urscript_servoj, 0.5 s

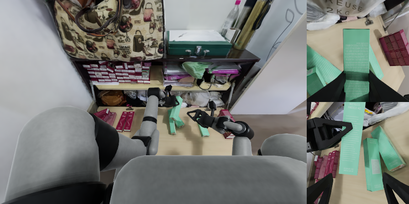R joints 30 7 24 -138 55 73 -7, 450 -167 202, 69 55 -48, 6 -70 -72, 69. L joints -2 -19 -8 -89 -8 69 -37, 574 -98 175, 29 -75 -59, -40 -66 64, 25. Torso joints 11. Base. Camera 65 61 718, 70 0 -72, 0 -100 0
servoj([0.5203, 0.1285, 0.4111, -2.4104, 0.9518, 1.2804, -0.1277]) # right
rq_move(58) # right
servoj([-0.0384, -0.3341, -0.1362, -1.5593, -0.1360, 1.2112, -0.6464]) # left
rq_move(184) # left
set_torso([0.011])
set_base([0.000, 0.000, 0.0000])

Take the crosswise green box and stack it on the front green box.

servoj([0.4895, 0.1316, 0.3417, -2.4386, 0.9468, 1.2907, 0.0343]) # right
rq_move(55) # right
servoj([0.1324, -0.5440, -0.0492, -1.6362, -0.1173, 1.2309, -0.4719]) # left
rq_move(200) # left
set_base([0.000, 0.000, -0.0004])
